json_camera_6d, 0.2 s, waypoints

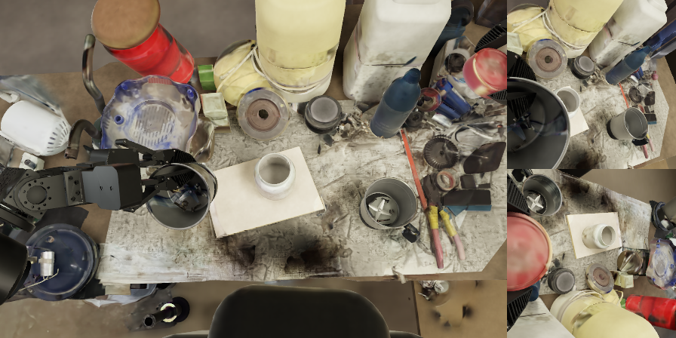R 355 -144 572, -63 27 73, -8 -96 28, 75. L -110 -4 602, 68 -13 73, 7 99 11, 11. Camera 868, -7 -29 -95
{"right": {"position": [0.355, -0.144, 0.572], "rotation": [-0.773, -0.118, -0.624, -0.084, -0.955, 0.284], "gripper": 0.075}, "left": {"position": [-0.110, -0.004, 0.602], "rotation": [0.734, 0.026, -0.679, 0.067, 0.992, 0.111], "gripper": 0.011}}

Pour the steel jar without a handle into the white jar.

{"right": {"position": [0.355, -0.144, 0.572], "rotation": [-0.772, -0.118, -0.624, -0.083, -0.955, 0.283], "gripper": 0.033}, "left": {"position": [-0.087, -0.016, 0.606], "rotation": [0.735, 0.132, -0.665, 0.001, 0.981, 0.196], "gripper": 0.000}}
